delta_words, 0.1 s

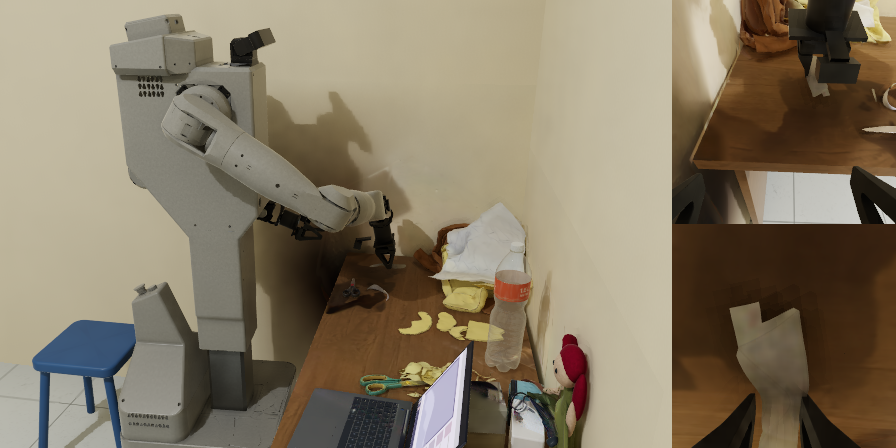R 178 844 1915, 19 98 -3, 14 1 99, 27. L -54 766 2010, 93 36 -11, -12 -2 -99, 89. Camera 881, 0 34 94, 100 0 0

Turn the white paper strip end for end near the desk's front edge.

R left 3 up 8 away 6 ccw 10 tipright 1 close 27 L tipaway 0
